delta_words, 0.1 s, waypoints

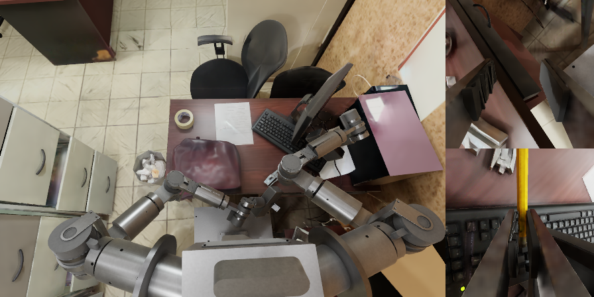R 416 1117 364, -44 89 8, -72 -40 56, 7. L 279 1217 117, 62 78 9, -54 51 -67, 39. Camera 1259, -1 95 32, 100 1 0

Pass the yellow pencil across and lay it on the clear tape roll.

R left 46 up 54 near 3 tipaway 8 ccw 6 tipleft 12 close 7 L right 1 away 1 open 1
